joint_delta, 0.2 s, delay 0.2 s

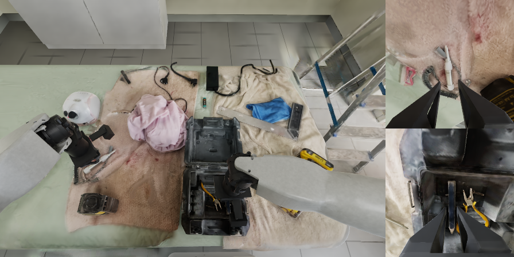R joints -53 -33 90 98 32 24 77, 418 -9 23, -14 0 -99, -5 100 1, 22. L joints 32 63 -52 -86 1 53 61, 536 447 52, 1 0 -100, -78 -63 -1, 36. Camera 328 111 678, 46 -1 -89, 0 -100 1

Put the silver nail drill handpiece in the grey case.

R486492487527472495528499 L493498505502506505491499
